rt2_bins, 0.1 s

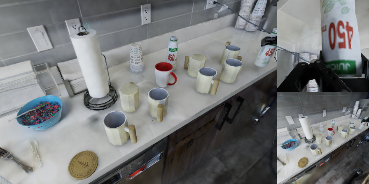R 512 -474 149, 60 -52 -60, 65 76 -1, 58. Camera 187 505 521, 67 -36 -65, -51 -86 -5

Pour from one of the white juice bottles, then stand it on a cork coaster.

0 128 128 128 128 128 128 204
